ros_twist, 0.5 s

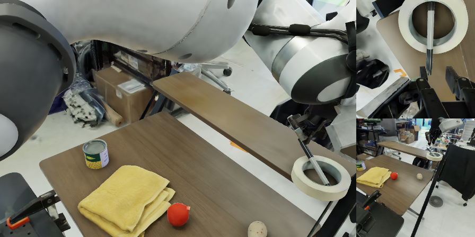R 806 -162 228, 31 25 -92, -89 42 -19, 32. Camera 252 -408 638, 52 64 -56, 78 -63 0

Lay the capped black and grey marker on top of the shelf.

twist: {linear: {x: 0.000, y: 0.000, z: 0.000}, angular: {x: 0.01, y: 0.00, z: 0.00}}
gripper: {position: 0.032}
